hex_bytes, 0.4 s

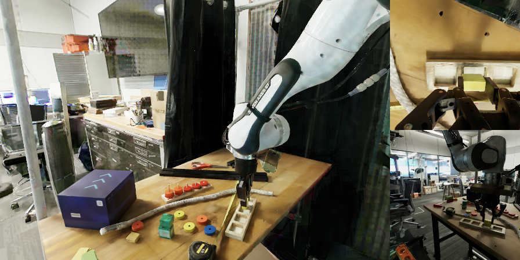R 158 425 639, 1 100 -2, -46 -1 -89, 31. Camera 471, -1 25 97, 100 5 0

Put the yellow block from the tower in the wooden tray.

8027FF805800800800FFE
